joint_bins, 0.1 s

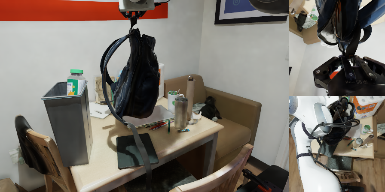R joints 11 14 2 -74 -35 123 46, 763 65 634, 66 -33 -68, 43 90 -1, 17. Camera -59 508 603, 80 -48 -36, -52 -85 -3

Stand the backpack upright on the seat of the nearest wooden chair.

130 122 129 122 123 121 137 1
